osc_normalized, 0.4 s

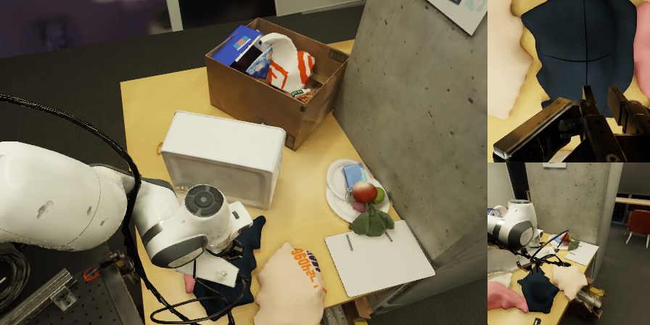R 586 6 190, 8 6 -99, -69 72 -1, 21. Camera 459 -313 1044, 32 52 -79, 85 -53 0

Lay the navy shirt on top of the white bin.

[0.049, -0.004, -0.051, 0.000, 0.009, 0.035, -0.84]
